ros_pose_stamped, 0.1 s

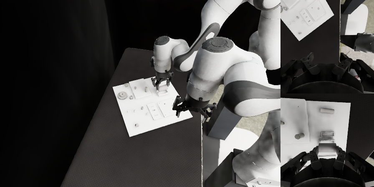R 484 -102 77, -9 -6 -99, -82 -57 10, 55. L 329 251 306, 0 -1 -100, -100 -1 0, 85. Camera 407 676 890, 18 -63 -75, -96 -27 0
right_pose: {position: {x: 0.4845, y: -0.1016, z: 0.0769}, orientation: {x: 0.885, y: -0.463, z: -0.025, w: 0.045}}
right_gripper: {position: 0.0546}
left_pose: {position: {x: 0.3289, y: 0.2510, z: 0.3055}, orientation: {x: 0.711, y: -0.703, z: 0.005, w: 0.004}}
left_gripper: {position: 0.0849}

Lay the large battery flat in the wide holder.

right_pose: {position: {x: 0.4848, y: -0.1005, z: 0.0700}, orientation: {x: 0.885, y: -0.462, z: -0.025, w: 0.045}}
right_gripper: {position: 0.0150}
